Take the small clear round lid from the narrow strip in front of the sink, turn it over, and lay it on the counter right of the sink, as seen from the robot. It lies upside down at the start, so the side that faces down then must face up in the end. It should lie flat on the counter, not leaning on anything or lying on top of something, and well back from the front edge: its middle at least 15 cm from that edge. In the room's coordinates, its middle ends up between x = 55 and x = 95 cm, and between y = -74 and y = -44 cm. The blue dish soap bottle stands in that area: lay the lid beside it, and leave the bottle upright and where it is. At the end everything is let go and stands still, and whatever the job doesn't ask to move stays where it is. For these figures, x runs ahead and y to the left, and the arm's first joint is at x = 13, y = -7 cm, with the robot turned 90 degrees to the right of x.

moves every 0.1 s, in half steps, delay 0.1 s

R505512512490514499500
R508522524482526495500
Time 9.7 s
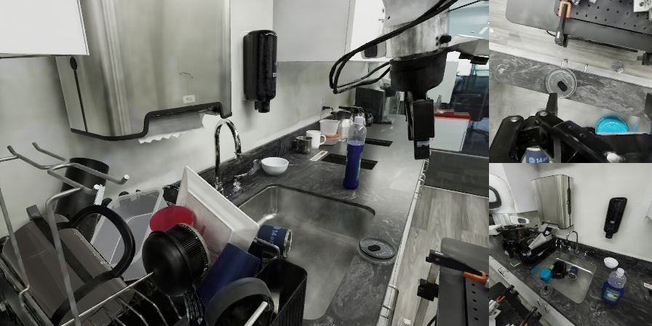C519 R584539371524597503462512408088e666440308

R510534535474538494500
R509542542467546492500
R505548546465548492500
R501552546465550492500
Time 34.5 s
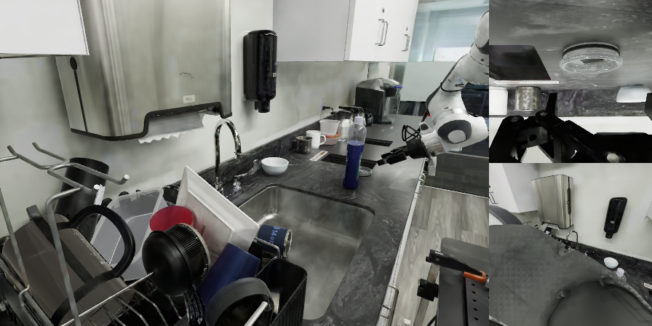C519 R639594519429550549443500418088e654482403

hold
hold
hold
hold
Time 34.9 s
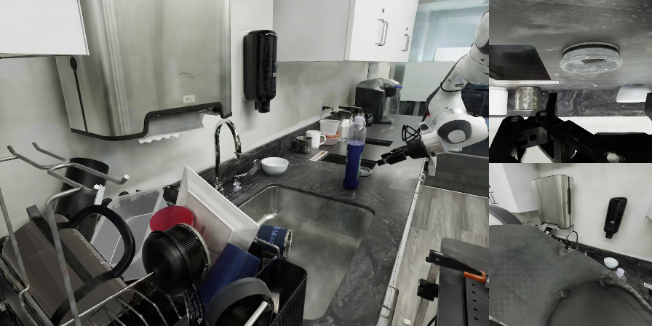C519 R639594519429550549443500418088e654482403

done
